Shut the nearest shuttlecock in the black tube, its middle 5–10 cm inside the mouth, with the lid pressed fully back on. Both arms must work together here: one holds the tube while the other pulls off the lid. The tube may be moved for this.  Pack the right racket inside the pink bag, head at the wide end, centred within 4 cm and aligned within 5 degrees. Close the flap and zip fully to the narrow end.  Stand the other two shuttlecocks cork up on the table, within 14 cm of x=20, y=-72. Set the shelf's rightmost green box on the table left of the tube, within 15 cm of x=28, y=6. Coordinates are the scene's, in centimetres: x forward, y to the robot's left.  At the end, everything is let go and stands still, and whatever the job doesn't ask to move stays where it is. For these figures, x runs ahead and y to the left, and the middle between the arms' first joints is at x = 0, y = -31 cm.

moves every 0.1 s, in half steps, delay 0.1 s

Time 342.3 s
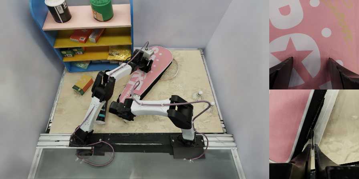C561 R488730327504591542595510470004 L522727426560555558573494432060

R454494503514506510496 L485526504494496503500
R454494505512506510496 L485526504494496503500
R452494504512506510496 L485526504494496503500
R448494502512506510496 L485526504494496503500
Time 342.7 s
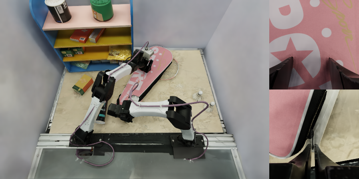C561 R486730325504590542595510470004 L522727426560555558573494432060

R450496504512506510496 L485526504494496503500
R455496507514506510496 L485526504494496503500
R459496511514506510496 L486526504494496503500
R460496514514506510496 L486526504494496503500
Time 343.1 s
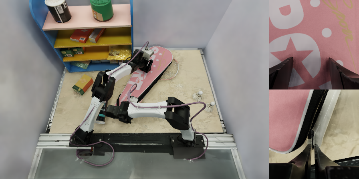C561 R485730324504590542595510469004 L522727426559555558573494432060

R460496514512506510496 L486526504496498503500
R460496514512506510496 L486524504496498503500
R466496514512506510496 L486526504496498503500
R473494510509504509496 L488524502
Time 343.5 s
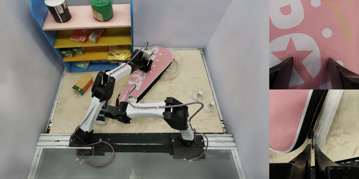C561 R483730324505590544594510468004 L522727426559555559573494432060

R479492509507502509496 L490524502
R481492507506502509496 L490524502
R485492506503500508496 L492524501
R487494506503500508496 L492524499
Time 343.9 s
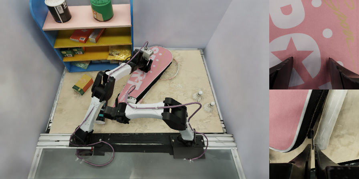C561 R482730325505588547594512467004 L521727426559555559573494432060

R488494504501500506496 L492524499
R490494504 L494524499
R494496501 L494524499
R496496501 L493524497
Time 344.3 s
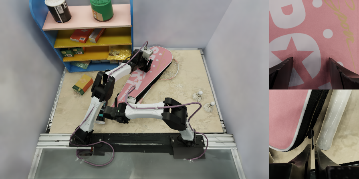C561 R481730325503588547593514467004 L521727427559555559573494432060

R498496500 L493524497
R498496500 L493524497
R498496500 L493524497
L495524497
L493524497
L493524497
L495524497
L495524497
R497498496 L495524497
R495498493 L495524497
R492498489 L495524497
R490498485 L495524497
R492500485 L495524497494500503500
R496504485 L495526495494500503500
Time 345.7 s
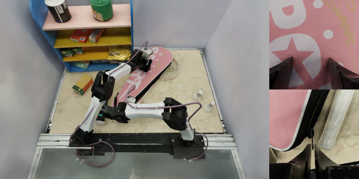C561 R479729326502588548593516467004 L521726427559555559574494433060

R499508482 L495526493494500503500
R499508482 L497528492494500503500
R501510482 L497528492494500503500
R501510482 L497528492494500503500
R501510482 L497528492492500503500
R501510484 L497528492492500503500
R501510484 L497528492494500503500
R501508484 L497528492494500503500
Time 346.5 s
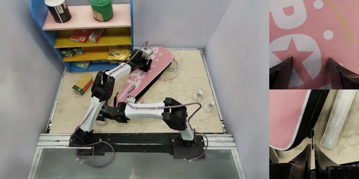C561 R479728326502587549593517467004 L521726427559555560574494433060

R502508486 L497528492494500503500
R502506488 L497528492494500503500
R502504489 L497526492494500503500
R503504491 L497526492494500503500
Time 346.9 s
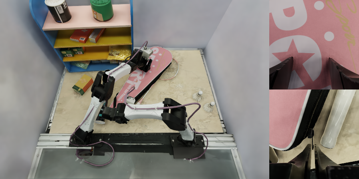C561 R479729325502587549593517467004 L521726427559555560574494433060

R503504493 L497526494494500503500
R503504495 L497526494494500503500
R503504495 L497526494494500503500
R503504495 L497526494494500503500
R503504495 L497526492494500503500
R503504495 L497526494494500503500
R503504495 L497526494494500503500
R503504495 L497526494494500503500
R503504495 L497526494494500503500
R504502497 L497526494494500503500
R502502498 L497526494494500503500
L497526494494500503500
L497526494494500503500
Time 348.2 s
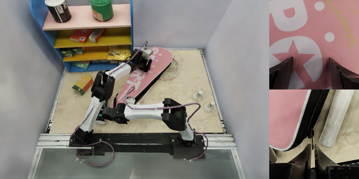C561 R479729325502588548593516467004 L521726427559555559574494433060

L497526494494500503500
L497526494494500503500
L497526494494500503500
R500506502 L497526494494500503500
R500512502 L497524494
R500518502 L497526494
R500524502 L497524494
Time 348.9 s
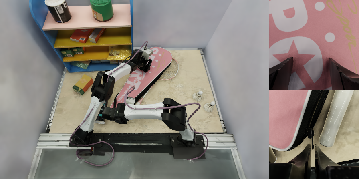C561 R479730324503588547593515467004 L520727427559555559574494433060

R501522504502500500514 L497524494
R503518506504500499509 L497524496
R503516506504500499507 L499524496
R519514519509504494500 L502512500
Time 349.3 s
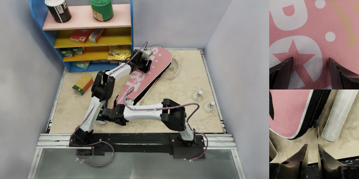C561 R475731320497590543593518469013 L520728426558557558574493433060

R532514533511506490500 L502512500
R537514539512508488500 L502510500
R538514536512508486500 L502510500
R532494525512506488500 L503494495
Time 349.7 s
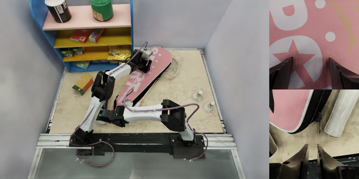C561 R475731319496591542593518469013 L520728426558557558574493433060

R524472510513504490500 L505478491
R533450501511502492500 L506462487
R540430500509502494500 L508444485
R547414503508502501500 L505430483
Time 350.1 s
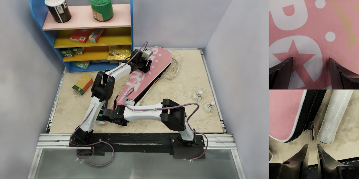C561 R480731321502590544594513468013 L520728426557558558575493434060

R552404506509502503500 L507418483
R544426507509502503500 L510420486
R536458508508502497500 L517420491509502494500
R528486508507502493500 L522418499511504492500
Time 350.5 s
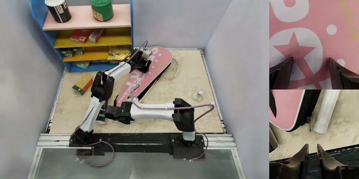C561 R483720321498589545593518468013 L517728424554563556576493435060

R521496507505502491500 L524418500513504490500
R519496507505502493500 L527418502515504490500
R517496507505502493500 L527418504515504490500
R513496506505502495500 L527422504515504490500
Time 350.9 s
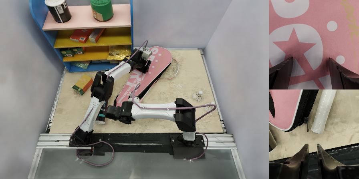C561 R484719321499589546593517468013 L517728423552565555576493436060

R509496505 L528422510516504487500
R505496503 L527424516518504485500
R502496502 L522424525520502485500
L515428530520500485500
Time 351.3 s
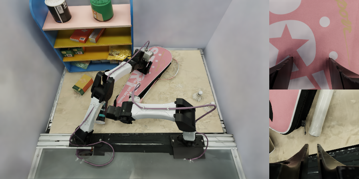C561 R486719322502588547594515468013 L518727420553567553575493434060

L513436530518500487500
L510452527516500487500
L505474519511500492500
L500498510
